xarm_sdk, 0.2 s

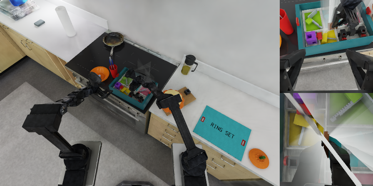R 551 64 81, 25 46 -85, 88 -48 -1, 9. L 427 208 250, 61 -51 -60, -64 -77 0, 78. Camera -99 -23 1082, 51 2 -86, 5 -100 1
right.set_servo_cartesian([550.6, 64.5, 81.0, -179.6, -31.8, 60.9])
right.set_gripper_position(99)
left.set_servo_cartesian([426.9, 207.7, 250.3, 179.6, -53.2, -39.4])
left.set_gripper_position(850)

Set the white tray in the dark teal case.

right.set_servo_cartesian([554.5, 64.3, 76.3, -180.1, -32.2, 61.1])
right.set_gripper_position(0)
left.set_servo_cartesian([427.0, 207.6, 250.3, 179.7, -53.1, -39.4])
